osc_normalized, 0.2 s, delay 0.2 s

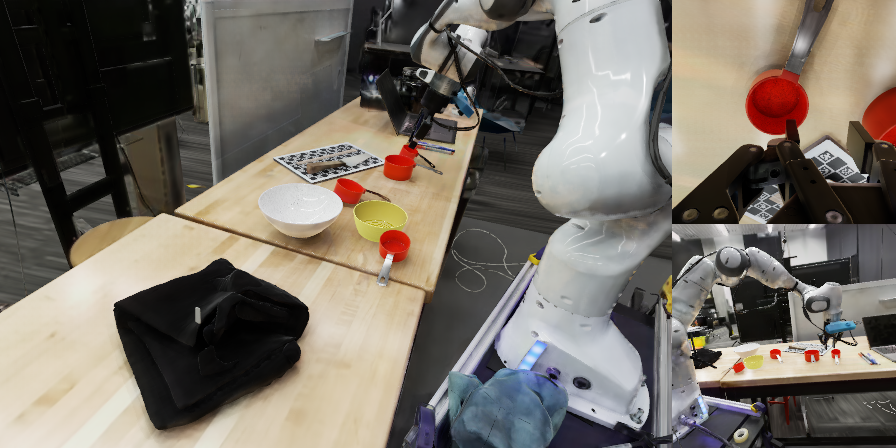R 520 -489 72, 26 12 -96, -49 87 -3, 42. Camera 35 587 469, 48 -70 -53, -79 -61 8

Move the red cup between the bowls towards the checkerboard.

[-0.027, 0.169, 0.023, -0.026, 0.037, 0.037, 0.06]
